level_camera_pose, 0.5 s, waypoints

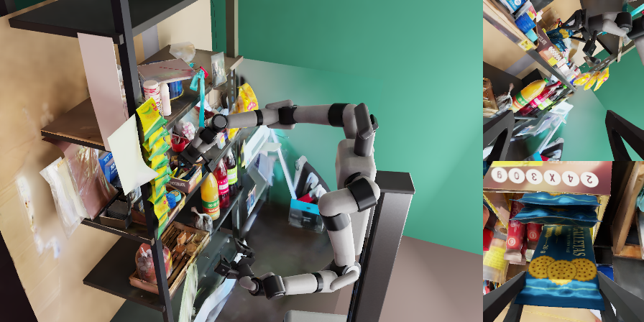R -234 1062 1550, -50 79 37, -44 15 -89, 60. L -41 1161 1151, -44 -16 89, 57 -81 13, 81. Base. Camera 1197, 0 56 83, 100 0 0
R442766637450579537456515411060 L490790538456484589557419513081 B500500500

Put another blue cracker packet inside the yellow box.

R441766637450579537457514411058 L490790538456484589557419513080
